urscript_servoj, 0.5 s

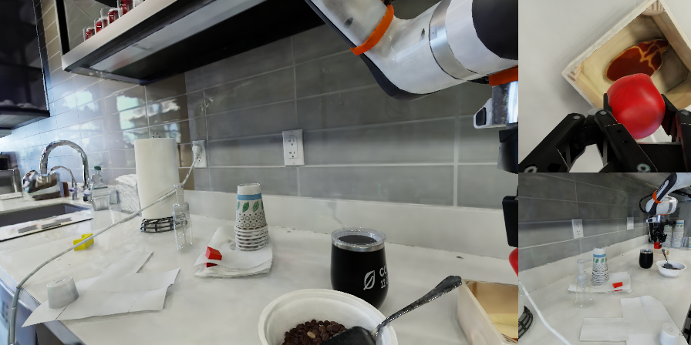R joints -21 26 -12 -99 4 124 -107, 562 -344 109, -1 -2 -100, -96 30 1, 42. Camera 130 -317 268, 70 71 -9, 71 -71 -6
servoj([-0.3638, 0.4544, -0.2016, -1.7344, 0.0710, 2.1722, -1.8663])
rq_move(127)

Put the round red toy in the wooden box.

servoj([-0.4280, 0.4894, -0.1730, -1.6797, 0.0933, 2.1564, -2.0777])
rq_move(247)
